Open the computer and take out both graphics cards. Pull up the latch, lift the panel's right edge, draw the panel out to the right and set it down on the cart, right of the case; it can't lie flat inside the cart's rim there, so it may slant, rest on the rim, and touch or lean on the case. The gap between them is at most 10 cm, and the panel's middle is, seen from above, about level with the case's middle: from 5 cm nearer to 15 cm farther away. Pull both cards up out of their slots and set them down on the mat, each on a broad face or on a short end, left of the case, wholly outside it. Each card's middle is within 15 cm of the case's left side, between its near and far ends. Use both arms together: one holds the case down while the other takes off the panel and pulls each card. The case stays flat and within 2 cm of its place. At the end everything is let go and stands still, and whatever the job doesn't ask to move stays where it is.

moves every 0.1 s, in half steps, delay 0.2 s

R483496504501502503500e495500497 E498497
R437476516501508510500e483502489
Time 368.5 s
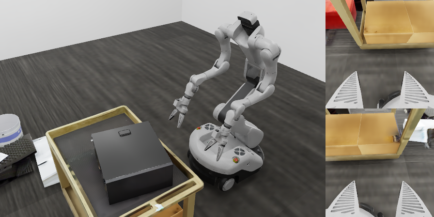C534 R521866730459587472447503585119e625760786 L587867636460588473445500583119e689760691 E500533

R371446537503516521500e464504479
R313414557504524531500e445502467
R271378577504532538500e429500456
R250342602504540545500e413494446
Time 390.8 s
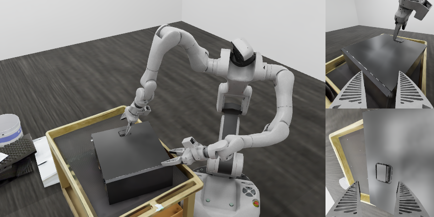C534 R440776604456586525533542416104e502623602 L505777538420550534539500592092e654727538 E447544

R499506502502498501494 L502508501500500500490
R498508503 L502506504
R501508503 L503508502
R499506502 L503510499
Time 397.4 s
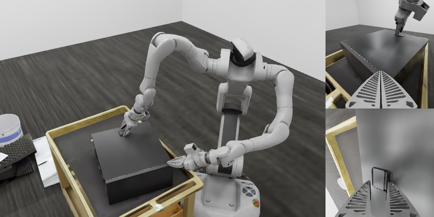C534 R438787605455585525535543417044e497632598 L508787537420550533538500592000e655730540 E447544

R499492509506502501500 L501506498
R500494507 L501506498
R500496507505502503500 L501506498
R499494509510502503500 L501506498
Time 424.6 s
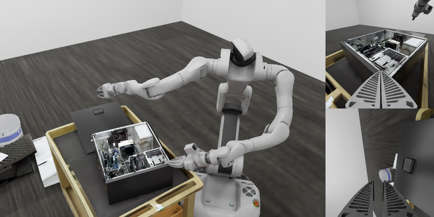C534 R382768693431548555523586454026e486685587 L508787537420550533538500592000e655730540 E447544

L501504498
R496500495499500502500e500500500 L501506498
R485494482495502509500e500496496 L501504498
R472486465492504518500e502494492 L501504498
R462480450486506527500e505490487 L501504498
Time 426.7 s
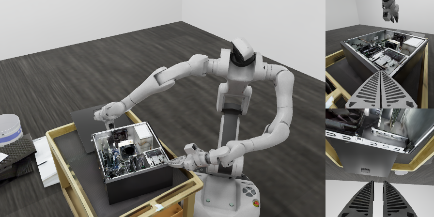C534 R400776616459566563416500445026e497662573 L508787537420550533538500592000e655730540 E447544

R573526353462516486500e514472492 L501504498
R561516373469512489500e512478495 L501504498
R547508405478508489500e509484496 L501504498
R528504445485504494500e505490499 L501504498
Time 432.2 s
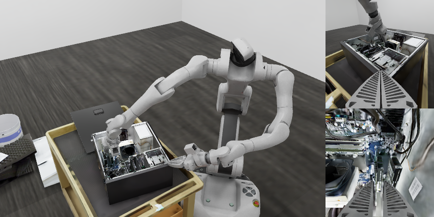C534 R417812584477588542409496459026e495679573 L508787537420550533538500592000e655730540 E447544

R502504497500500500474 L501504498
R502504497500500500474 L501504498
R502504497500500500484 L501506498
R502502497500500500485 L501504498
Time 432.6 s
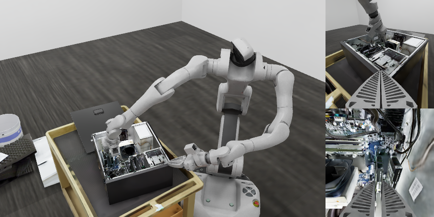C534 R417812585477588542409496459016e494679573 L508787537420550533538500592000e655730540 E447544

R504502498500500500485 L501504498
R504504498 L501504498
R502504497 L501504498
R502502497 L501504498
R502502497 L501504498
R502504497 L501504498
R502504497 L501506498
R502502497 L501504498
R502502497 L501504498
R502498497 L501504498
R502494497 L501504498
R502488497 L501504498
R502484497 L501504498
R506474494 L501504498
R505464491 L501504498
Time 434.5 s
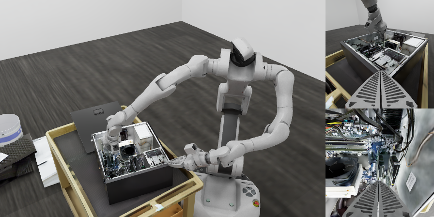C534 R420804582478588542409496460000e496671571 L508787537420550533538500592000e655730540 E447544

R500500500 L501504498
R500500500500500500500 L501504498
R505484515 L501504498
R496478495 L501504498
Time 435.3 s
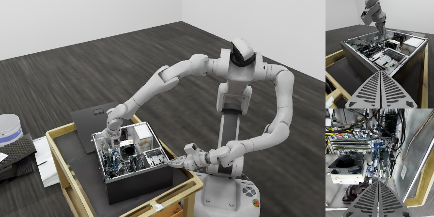C534 R422792580478588542408496460000e499661570 L508787537420550533538500592000e655730540 E447544

L501504498
R496510500500500500522 L501504498
R495522501500500500522 L501504498
R496534507501500498515 L501504498
R497538505 L501504498
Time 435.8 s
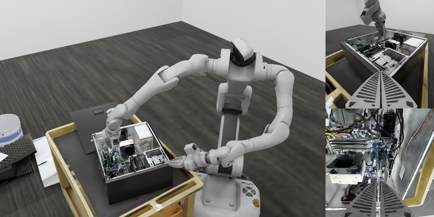C534 R421793580477588542409496460013e499662570 L508787537420550533538500592000e655730540 E447544

R500538504 L501504498
R500538504 L501504498
R500532504 L501506498
R500532507 L501504498
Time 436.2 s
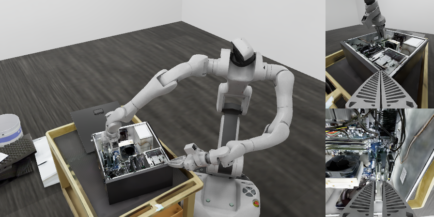C534 R419798580477588542409496459021e497667571 L508787537420550533538500592000e655730540 E447544

R502532508 L501504498
R501532510 L501504498
R500528507 L501504498
R500524507 L501504498
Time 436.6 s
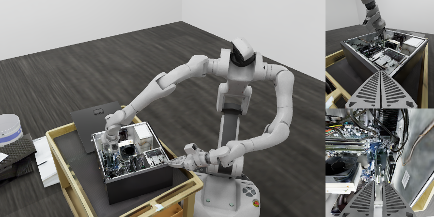C534 R418803581477588542409496459021e496672571 L508787537420550533538500592000e655730540 E447544

R501524505 L501504498
R501524505 L501504498
R501522505 L501504498
R502520504 L501504498
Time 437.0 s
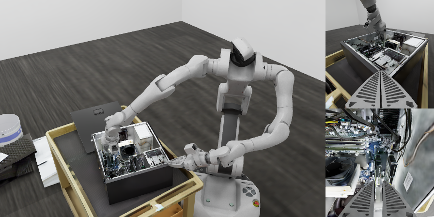C534 R417806583477588543409496459021e495675572 L508787537420550533538500592000e655730540 E447544

R503520502 L501504498
R503520502 L501504498
R503518502 L501504498
R503518502 L501504498
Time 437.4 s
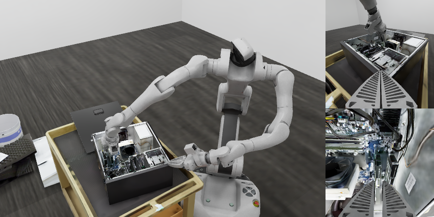C534 R417808584477588543409496460021e494677573 L508787537420550533538500592000e655730540 E447544

R504516500 L501504498
R504514500 L501504498
R504514500 L501504498
R504516500 L501504498
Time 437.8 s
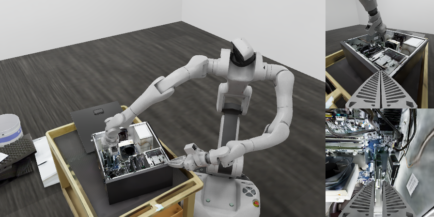C534 R417809585477588543409496460021e494678573 L508787537420550533538500592000e655730540 E447544

R503516499 L501504498
R503514499 L501504498
R504514500 L501504498
R504514500 L501504498
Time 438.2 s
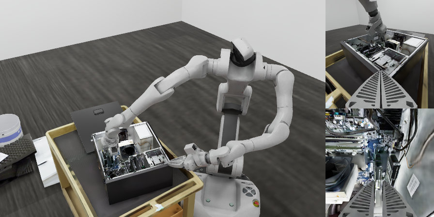C534 R416810585477588543409496460021e494679574 L508787537420550533538500592000e655730540 E447544

R504516500 L501504498
R504516500 L501506498
R504514500 L501504498
R504514500 L501504498
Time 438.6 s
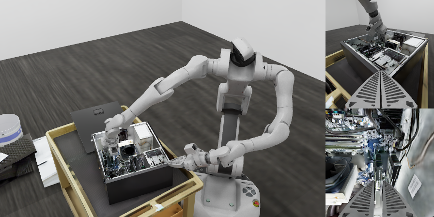C534 R416812586477588543409496460021e494680574 L508787537420550533538500592000e655730540 E447544

R503514499 L501504498
R504512498 L503504499
R505510499 L501504498
R505510499500500500478 L501504498
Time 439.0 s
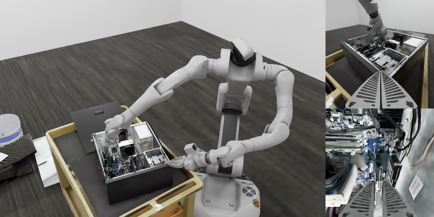C534 R416812586477588543409496460021e493680574 L508787537420550533538500592000e655730540 E447544

R507510497500500500478 L501504498
R501508494500500500484 L501504498
R501508494498500499484 L501504498
R503508495498500499484 L501504498
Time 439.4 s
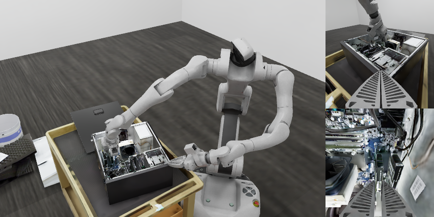C534 R416813586478587543409497460017e494681574 L508787537420550533538500592000e655730540 E447544

R503508495 L501504498
R501508494 L501504498
R501508494 L501504498
R503508495 L501504498
R503508495 L501504498
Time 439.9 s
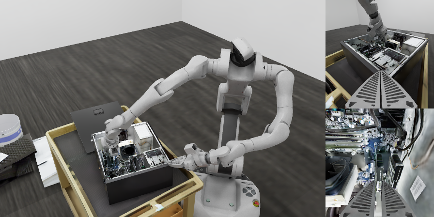C534 R416813586478587544409497460017e494681574 L508787537420550533538500592000e655730540 E447544

R503508495 L501504498
R503508495 L501504498
R503508495 L501504498
R503504495 L501504498
R503502495 L501504498
R501500494 L501504498
R501498494 L501504498
R503496495 L501504498
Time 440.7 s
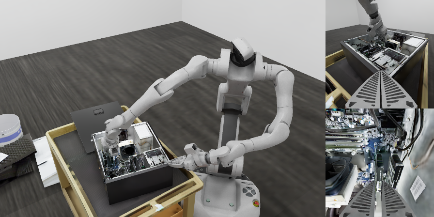C534 R416813586478587543409497460016e494681574 L508787537420550533538500592000e655730540 E447544

R503496495 L501504498
R500498496 L501504498
R500498496 L501504498
R503498495 L501504498
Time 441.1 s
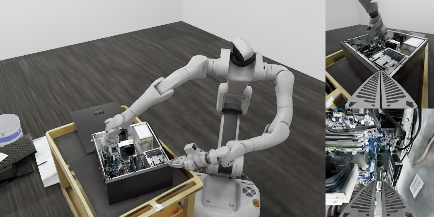C534 R416811586478587543408497460016e494680574 L508787537420550533538500592000e655730540 E447544

R502496497 L501504498
R500498496 L501504498
L501504498
L501504498
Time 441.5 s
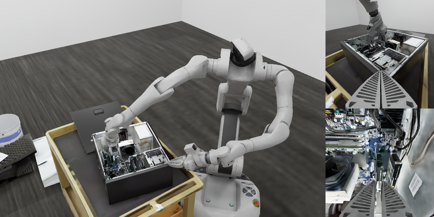C534 R417810586478588543408497460016e494678574 L508787537420550533538500592000e655730540 E447544

L501504498
L501504498
L501504498
L501504498
L501504498
R502492501 L501504498
R502482501 L501504498
R506470485 L501504498
R513464470 L501504498
R516444470 L501504498
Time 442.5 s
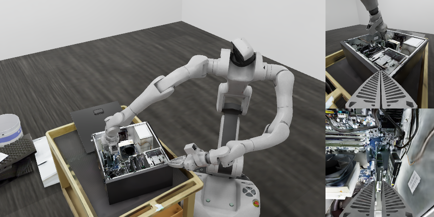C534 R417808586478588543409497459016e494675573 L508787537420550533538500592000e655730540 E447544

R513428478 L501504498
R511412481 L501504498
R509404485 L501504498
R507400483 L501504498
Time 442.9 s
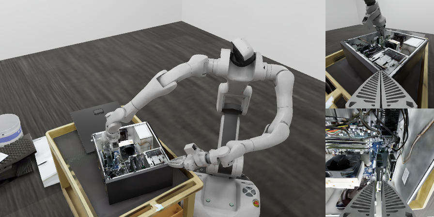C534 R420796581478588543409497459016e498666571 L508787537420550533538500592000e655730540 E447544

R510400483 L501504498
R510402483 L501504498
R508402482 L501504498
R505442487 L501504498
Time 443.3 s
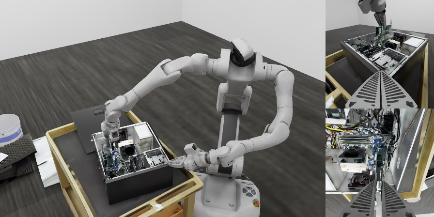C534 R422773579478587543409497460016e503650571 L508787537420550533538500592000e655730540 E447544

R502482492 L501504498
L501504498
L501504498
L501504498
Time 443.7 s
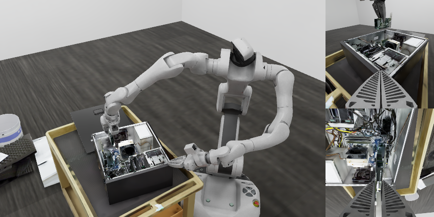C534 R423766578478588543409497459016e506644572 L508787537420550533538500592000e655730540 E447544

L501504498
L501504498
L501504498
R495500492500496500490e500502496 L501504498
R487498476503486502490e504502493 L501504498
R476492453507472504490e510504487 L501504498
R473492424510456503490e517504480 L501504498
R472492398511444504490e523506474 L501504498
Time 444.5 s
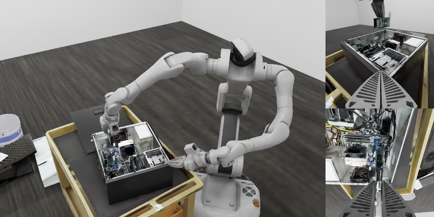C534 R421765575474587543412497453016e506644571 L508787537420550533538500592000e655730540 E447544

R479494374512436503490e527508470 L501504498
R492496356515428502490e531510467 L501504498
R511500341518424501490e534512467 L501504498
R532506336520422498490e536514468 L501504498
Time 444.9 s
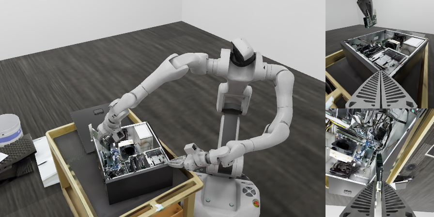C534 R415762553454582535439500421016e511645567 L508787537420550533538500592000e655730540 E447544

R550514337523422497490e537514466 L501504498
R572522347523424497490e538516467 L501504498
R584526362524428495490e539514470 L501504498
R592528385525434494490e537514473 L501504498
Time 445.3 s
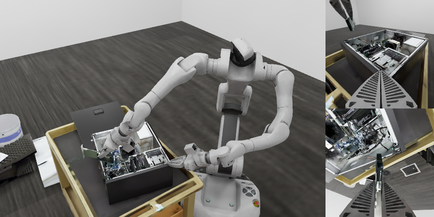C534 R422762521440578516492514401016e518647561 L508787537420550533538500592000e655730540 E447544

R591530405525442494490e533516475 L501504498
R585530427522452494490e531514479 L501504498
R574528446518462497490e526512483 L501504498
R556524464514472497490e519510488 L501504498
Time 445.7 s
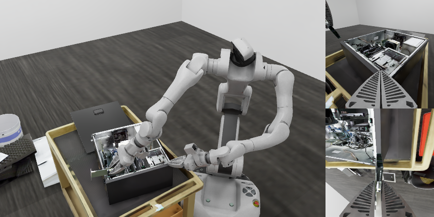C534 R441767497439579500540531414016e526649556 L508787537420550533538500592000e655730540 E447544

R536516479508482498490e511506493 L501504498
R516512493504492500490e505504496 L501504498
R507506497 L501504498
R500502496 L501504498
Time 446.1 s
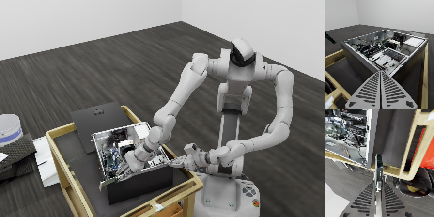C534 R448769493440580497551537422016e529650554 L508787537420550533538500592000e655730540 E447544

R500502496 L501504498
R500502496 L501504498
R500502496 L501504498
L501504498
L501504498
L501504498
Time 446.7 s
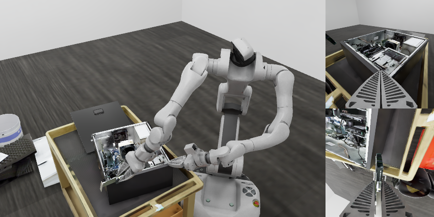C534 R449769493439580497552537423016e529650554 L508787537420550533538500592000e655730540 E447544

R500514500 L501504498
R500526500 L501504498
R501536503 L501504498
R502536501 L501504498
R502538501 L501504498
